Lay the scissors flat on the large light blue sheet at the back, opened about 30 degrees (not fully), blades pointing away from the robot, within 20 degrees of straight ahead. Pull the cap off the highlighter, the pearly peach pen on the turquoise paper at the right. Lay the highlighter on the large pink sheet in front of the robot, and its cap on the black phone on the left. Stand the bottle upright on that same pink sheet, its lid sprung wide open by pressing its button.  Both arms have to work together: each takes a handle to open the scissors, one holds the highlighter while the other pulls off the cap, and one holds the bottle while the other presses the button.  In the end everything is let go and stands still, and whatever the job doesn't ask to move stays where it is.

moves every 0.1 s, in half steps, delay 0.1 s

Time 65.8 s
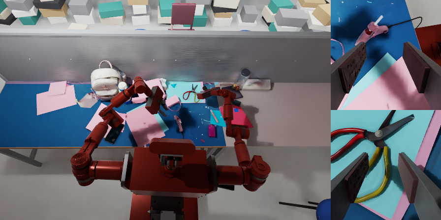C560 R571800464468578553589506544035e600747356 L501759395549586483474496404044e415725375

Le508508498
Le508510498
hold
hold
hold
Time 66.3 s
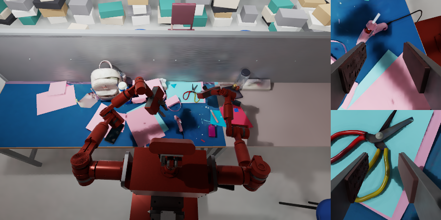C560 R571799464468578553589506544035e600747356 L501758394547587485469500405044e416724375

R508498498e504504498
R525490487496504500500e516508495
R545480470492508498500e534512492
R558476449488508497500e547516488
R561478427482508495500e559518483
R560488403478506491500e565518479
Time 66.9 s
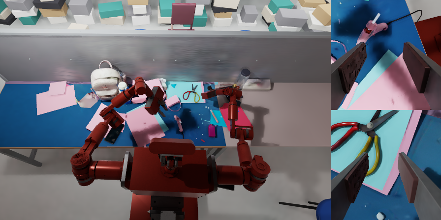C560 R580793457472582549592508539035e607750354 L501758394547587485469500405044e416724375

R555500383475504487500e567520473
R552512369471504483500e567518471
R548520366471502479500e561512471
R542522374473502479500e553510472
R535520398479502483500e541508476
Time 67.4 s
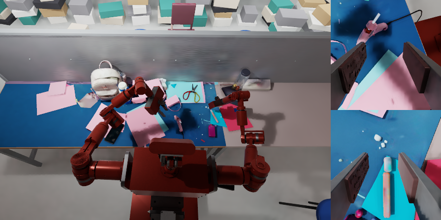C560 R594795425486595529594504533035e623753348 L501758394547587485469500405044e416724375

R523514437487500489500e525506485
R509506476496500496500e510502494
R502502496
hold
hold
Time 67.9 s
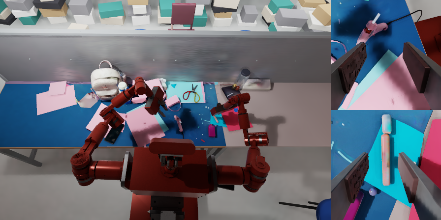C560 R598797414493598521595500533035e628755344 L501758394547587485469500405044e416724375

hold
R500508502508498504500
R502518504518498507500
R504524500520498507500
R502524500520498507500
R502524500520498507500
R502526500520500507500
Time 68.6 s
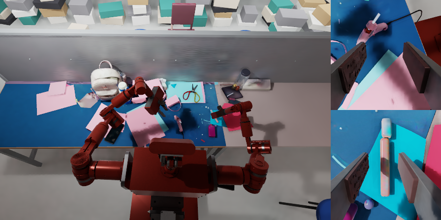C560 R598802414487592537594500534035e633762334 L501758394547587485469500405044e416724375

R502526500516500507500
R502524500510500506500
R502514498
R500512498
R500514500
